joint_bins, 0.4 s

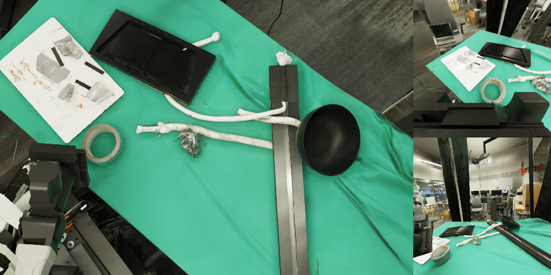R joints 50 56 37 -18 0 0, 190 220 101, 52 60 -61, 76 -65 1, 50. Camera 344 -109 1370, 10 15 -98, 80 -60 -1

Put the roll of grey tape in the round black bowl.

128 128 128 128 128 128 172
